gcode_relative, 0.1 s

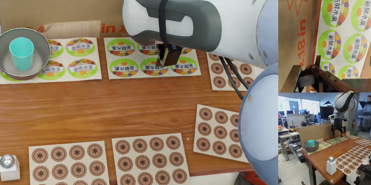R 668 -35 45, 2 -1 -100, -97 -24 -1, 85. Camera 159 196 861, 43 -20 -88, -8 -98 19

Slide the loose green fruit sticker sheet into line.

G91 G1 X0.2 Y0.1 Z-4.7 A0.1 B0.0 C-2.5 S85.2
